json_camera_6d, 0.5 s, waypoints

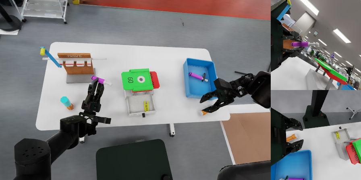R 390 96 841, -50 48 72, 3 -82 57, 47. L -192 -51 756, 22 -96 16, 43 24 87, 24. Camera 850, 16 -39 -91
{"right": {"position": [0.390, 0.096, 0.841], "rotation": [-0.868, -0.301, -0.395, 0.026, -0.822, 0.569], "gripper": 0.047}, "left": {"position": [-0.192, -0.051, 0.756], "rotation": [0.873, 0.127, -0.472, 0.434, 0.242, 0.868], "gripper": 0.024}}

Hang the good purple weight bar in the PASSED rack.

{"right": {"position": [0.447, 0.114, 0.879], "rotation": [-0.936, 0.011, -0.353, -0.174, -0.884, 0.434], "gripper": 0.048}, "left": {"position": [-0.240, -0.063, 0.780], "rotation": [0.567, -0.285, -0.772, 0.823, 0.172, 0.541], "gripper": 0.000}}
